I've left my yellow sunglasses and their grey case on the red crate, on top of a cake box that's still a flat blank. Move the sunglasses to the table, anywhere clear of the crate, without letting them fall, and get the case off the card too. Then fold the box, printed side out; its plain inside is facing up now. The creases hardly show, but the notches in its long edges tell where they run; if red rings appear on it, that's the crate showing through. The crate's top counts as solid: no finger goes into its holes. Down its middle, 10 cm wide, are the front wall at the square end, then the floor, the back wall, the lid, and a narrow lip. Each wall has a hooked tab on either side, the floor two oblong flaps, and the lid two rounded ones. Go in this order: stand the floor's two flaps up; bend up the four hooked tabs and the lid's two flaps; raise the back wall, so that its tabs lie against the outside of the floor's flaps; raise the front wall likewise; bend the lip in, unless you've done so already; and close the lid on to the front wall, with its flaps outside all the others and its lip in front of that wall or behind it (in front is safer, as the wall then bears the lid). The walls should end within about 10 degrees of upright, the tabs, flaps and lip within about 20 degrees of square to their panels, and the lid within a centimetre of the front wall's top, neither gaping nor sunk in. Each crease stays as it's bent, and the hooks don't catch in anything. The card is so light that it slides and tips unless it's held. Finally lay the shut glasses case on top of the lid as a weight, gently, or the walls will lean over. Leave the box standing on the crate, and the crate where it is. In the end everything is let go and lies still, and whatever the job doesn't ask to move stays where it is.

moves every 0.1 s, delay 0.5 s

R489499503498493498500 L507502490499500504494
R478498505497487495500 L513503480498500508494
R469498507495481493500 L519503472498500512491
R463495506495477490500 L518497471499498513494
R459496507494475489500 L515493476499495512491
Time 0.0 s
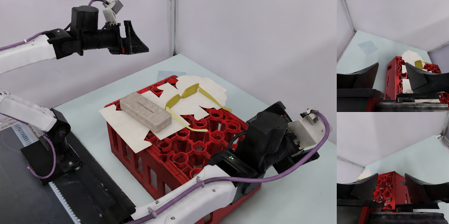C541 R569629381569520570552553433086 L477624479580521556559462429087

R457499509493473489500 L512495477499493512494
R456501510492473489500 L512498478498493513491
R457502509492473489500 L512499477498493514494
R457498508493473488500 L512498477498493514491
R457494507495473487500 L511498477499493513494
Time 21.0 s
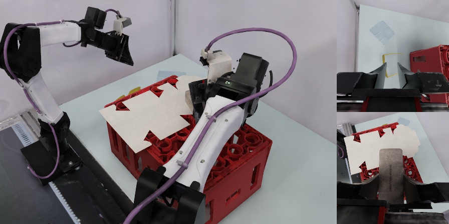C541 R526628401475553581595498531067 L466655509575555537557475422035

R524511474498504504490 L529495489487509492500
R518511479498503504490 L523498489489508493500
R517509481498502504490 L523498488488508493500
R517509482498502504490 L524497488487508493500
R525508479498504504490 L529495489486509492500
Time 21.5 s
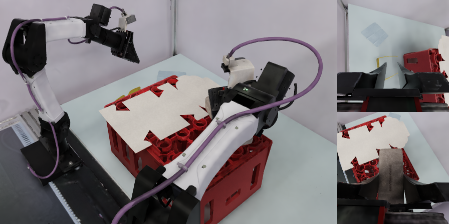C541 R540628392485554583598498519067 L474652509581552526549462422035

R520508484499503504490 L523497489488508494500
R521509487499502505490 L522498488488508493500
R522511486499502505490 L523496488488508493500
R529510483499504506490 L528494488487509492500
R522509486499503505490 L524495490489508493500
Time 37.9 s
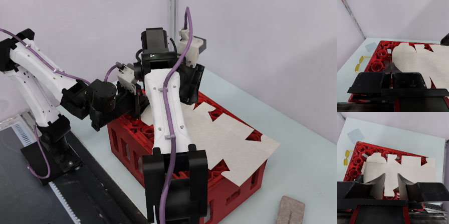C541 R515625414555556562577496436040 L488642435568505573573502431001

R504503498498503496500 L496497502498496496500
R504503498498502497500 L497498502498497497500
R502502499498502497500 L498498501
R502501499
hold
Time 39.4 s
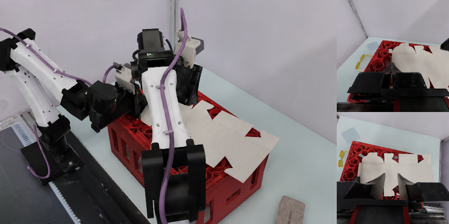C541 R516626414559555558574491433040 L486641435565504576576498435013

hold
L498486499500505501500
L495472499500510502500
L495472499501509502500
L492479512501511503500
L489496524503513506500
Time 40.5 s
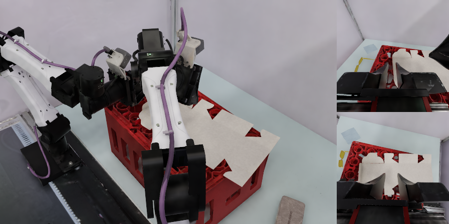C541 R516626414559555558574491433040 L482629440573503568568491427025

R480515517497501499500 L501524507503525513500
R478513518498502499500 L503526502502530513500
R480509517 L501523503501527511500
R476513519 L500520498500528509489
R475515519498502498500 L505518486499534508489
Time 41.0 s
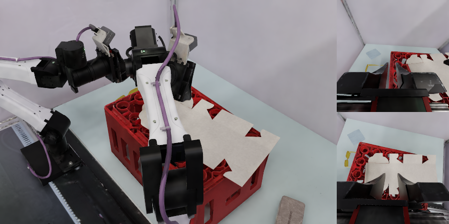C541 R509626419557555561576494435040 L473625459579500562561492421025

R481511517498503498500 L506515485498530507492
R477514519498502498500 L503511488498530506494
R478516518497502497500 L504507484498532505494
R483513514498503497500 L502502487499528503500
R485520511497502497500 L499497489500529502492
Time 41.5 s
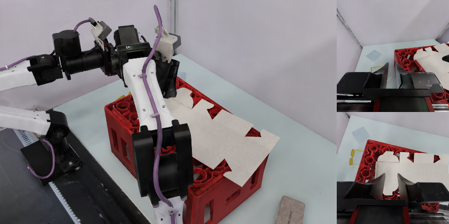C541 R499629428556555562576495436040 L470630466591507541541500409014

R491524505497502497500 L499495487500530501493
R496520503497503497500 L499495489500526501500
R499522502498503497500 L499497489500519500500
R500525502498502497500 L500499486500514499500
R501526501498502497500 L500499488500509499500
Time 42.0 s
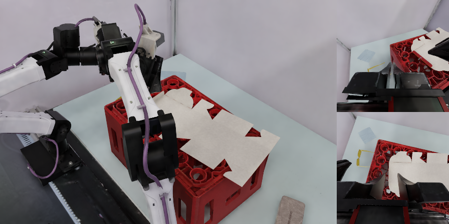C541 R489633436556556562577495436040 L469633466598514516517500401001

R501522501 L500497492500506499500
R501513501 L500498496499504500500
R501509501 L500499497498503500500
R502508499
R502506498 L500498499
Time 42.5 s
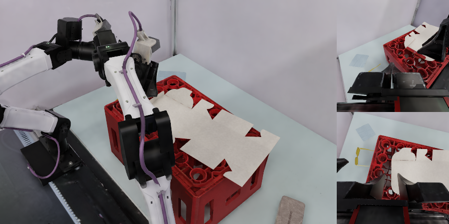C541 R489640436557557559576492435040 L469633465599515500500500400000

R502502498
R503497497503501499500
R503496496
R503496495
R503496495
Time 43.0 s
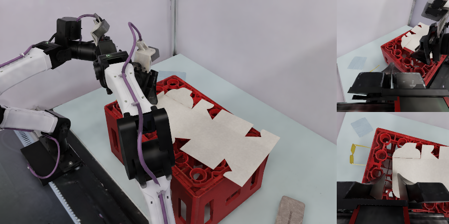C541 R488646437558558558575490435040 L469632463599514497497500400000

R503496494
R503496495
R502496496
R501497498
R501498499
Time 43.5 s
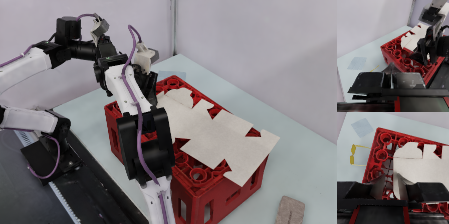C541 R488646438558556559575492435040 L469632463599514496496500400000

hold
hold
hold
R500499501500500500460
R500499501500500500460
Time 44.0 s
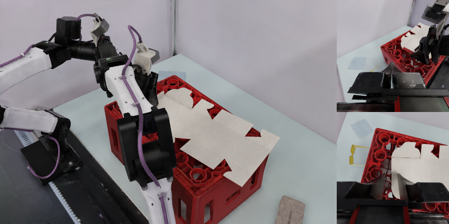C541 R489646436558556559575491434040 L469632463599514496496500400000

R500499501500500500474
hold
hold
hold
R490491494501495500500
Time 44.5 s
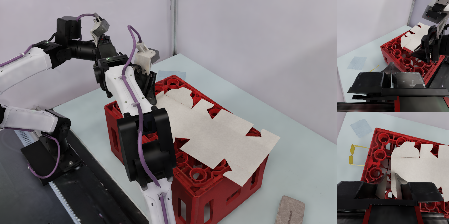C541 R489645436559556559575491434000 L469632463599514496496500400000

R481483488502491499500
R471481479502485499500
R464481473502480498500
R473488479501483498500
R472496480500481499500
R470503479499478500500
R475510483497481499500
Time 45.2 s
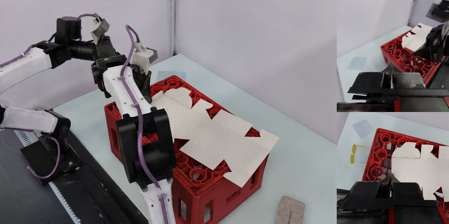C541 R483641432554554564579492440001 L469632463599514497497500400000

R471507480498478500500
R470503480500476501500
R470508472498473501500
R468506468498470501500
R471503470499469502500
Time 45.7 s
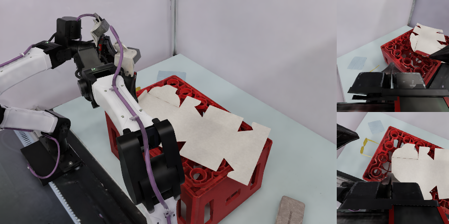C541 R475638422542552575590491456001 L469632463599514497497500400000

R474505470499469502500
R478507471499468501500
R480507471499468500500
R483508472499467500500
R485508472499467500500
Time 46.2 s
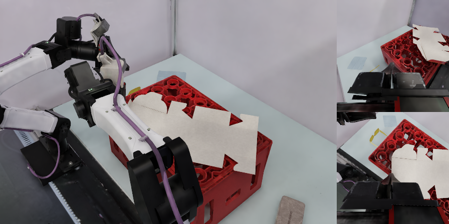C541 R468638411522552583597491479001 L469632463599514497497500400000

R490511473498466500500
R494513474498466500500
R499514477497466499500
R500515477497465499500
R502516478496464498500
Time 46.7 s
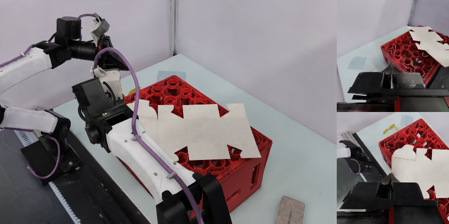C541 R466638398496552585599492510001 L469632463599514497497500400000

R505520476495463497500
R497516482488469493500
R488510487481476489500
R480504494476482486500
R480499498475487485500
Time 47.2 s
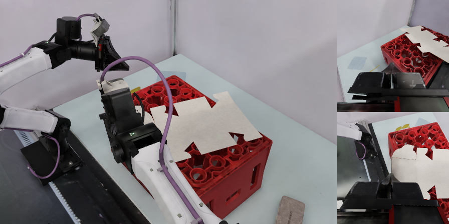C541 R473639389469552580591492540001 L469632463599514497497500400000

R487504496473491484500
R492507495471494482500
R495509495471496481500
R495510495470496481500
R496512493471496481500
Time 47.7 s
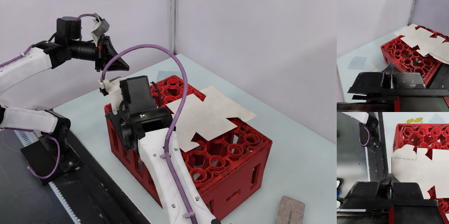C541 R471636389464569562581491558001 L469632463599514497497500400000

R496511492472497482500
R499513489477497486500
R501514486482498491500
R506516481492498499500
R506515482500498506500
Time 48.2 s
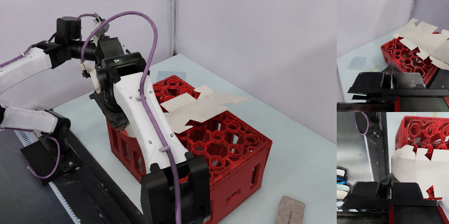C541 R468633392477587543579491561001 L469632463599514497497500400000

R505515484508498512500
R500507491516497518500
R496504499521497522500
R492505505523496523500
R489508509523495523500
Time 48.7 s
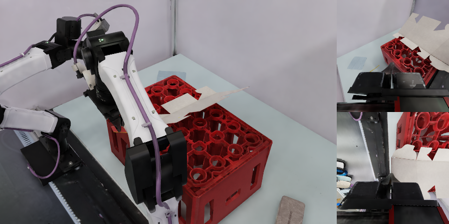C541 R469636389487595529577491563001 L469632463599514497497500400000

R487509511523494523500
R486508512524493523500
R486506512524493523500
R485498512525492522500
R485492512525492522500
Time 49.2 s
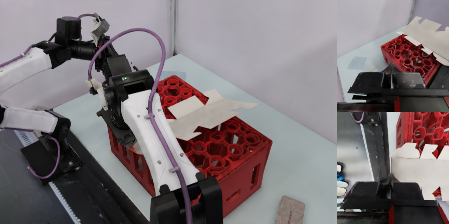C541 R474640382474583550580491559001 L469632463599514497497500400000

R485486510525492522500
R486484508525492523500
R487483505525492522500
R488482503525492522500
R489482501525492522500
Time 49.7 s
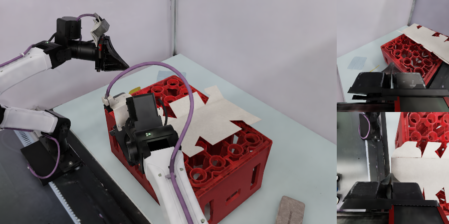C541 R476645381458556571583491556001 L469632463599514497497500400000

R490482500525492521500
R491483498525492521500
R492482496525492520500
R486484492519491514500
R481485489513492509500
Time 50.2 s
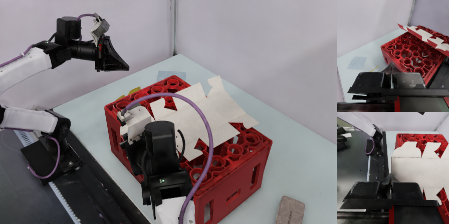C541 R477643381450526583584493553001 L469632463599514497497500400000

R471491481509494503500
R466502478506497499500
R474513484502501497500
R487522494501508494500
R496529503500513491500
